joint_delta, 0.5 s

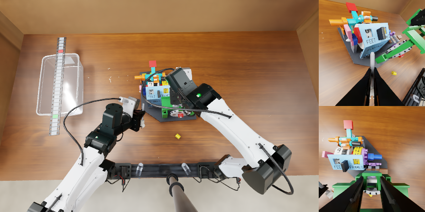R joints 37 87 79 -57 15 31, 305 -66 206, 47 5 -88, 6 -100 -3, 32. L joints -20 51 27 -16 19 -11, 240 96 141, 55 -57 -61, -45 -82 36, 8. Camera 29 18 894, 30 0 -95, -1 -100 -1

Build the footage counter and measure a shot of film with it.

R502476460531518494489 L500500500500500500492
